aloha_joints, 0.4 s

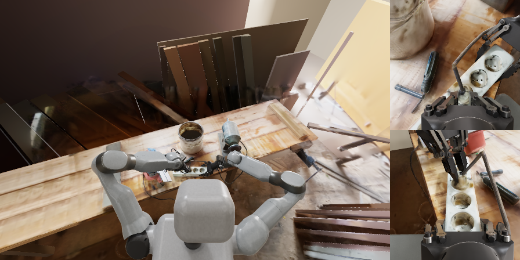R joints 33 34 -86 98 61 -9 -43, 456 -36 22, 0 75 -67, 100 0 1, 62. L joints 108 66 -64 -113 -132 25 -11, 456 43 63, 30 -30 -91, -71 -70 0, 21. Camera -85 -23 1144, 65 2 -76, 0 -100 -2
[1.879, 1.160, -1.120, -1.969, -2.302, 0.439, -0.190, 0.23, 0.584, 0.599, -1.503, 1.702, 1.059, -0.152, -0.753, 0.69]

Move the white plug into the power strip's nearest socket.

[1.805, 1.170, -1.117, -1.971, -2.339, 0.478, -0.152, 0.00, 0.584, 0.601, -1.503, 1.703, 1.057, -0.152, -0.753, 0.24]
